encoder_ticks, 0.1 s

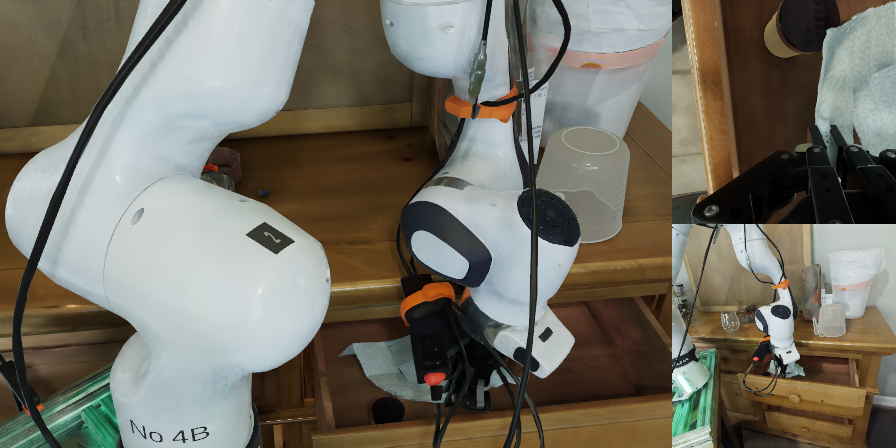R joints 16 31 -13 -145 81 160 -37, 367 -5 -147, 1 25 -97, 60 77 20, 9. Camera -187 -390 604, 54 60 -58, 74 -67 0
2230,2398,1896,402,2965,3865,1625,9

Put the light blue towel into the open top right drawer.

2222,2398,1904,405,2968,3869,1622,0
